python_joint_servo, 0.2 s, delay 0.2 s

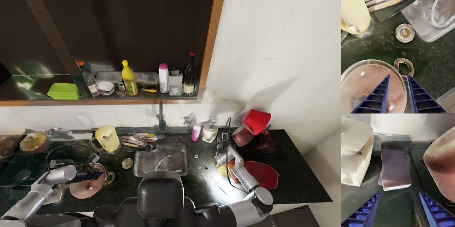R joints -27 -77 22 -100 -34 56 -45, 522 -499 92, 73 -32 -61, -21 -95 24, 75. L joints -54 140 -64 -126 141 39 132, 290 376 182, 42 -27 -87, -54 -84 0, 35. Camera -62 -55 1107, 67 -2 -75, -2 -100 0
right.servo_j([-0.473, -1.345, 0.376, -1.751, -0.602, 0.982, -0.784])
right.gripper.move(0.075)
left.servo_j([-0.939, 2.452, -1.122, -2.205, 2.460, 0.688, 2.307])
left.gripper.move(0.035)

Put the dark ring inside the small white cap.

right.servo_j([-0.440, -1.380, 0.351, -1.810, -0.611, 1.002, -0.759])
left.gripper.move(0.036)
